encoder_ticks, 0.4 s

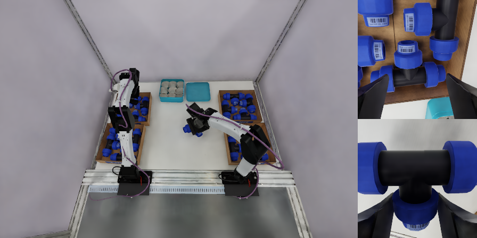R joints 42 98 73 -48 5 18, 258 -72 91, 29 15 -95, 41 -91 -2, 55. L joints 0 135 134 -80 -26 -92, 494 347 120, 14 43 -89, 99 3 17, 75. Camera -159 -4 981, 49 5 -87, 1 -100 -5
2526,3164,2879,1507,2109,2254,55,2051,3588,3570,1139,1753,1004,75

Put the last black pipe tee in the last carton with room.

2439,3043,2839,1396,2177,2429,14,2054,3637,3714,1031,1748,1009,76
